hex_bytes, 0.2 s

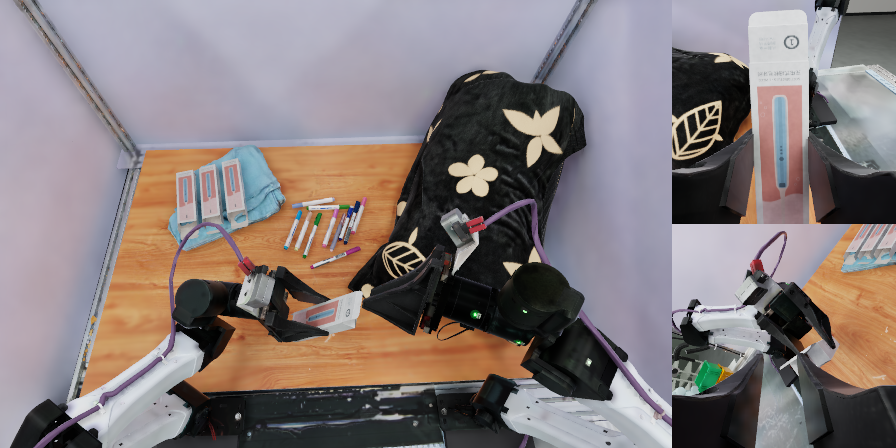R 62 507 169, -92 10 38, 35 67 65, 30. L -13 629 171, 98 -14 -15, -16 -2 -99, 48. Camera 902, 1 87 49, 100 -1 0

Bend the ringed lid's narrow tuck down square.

8247C481B5F0612AB399A80080080080080080093D
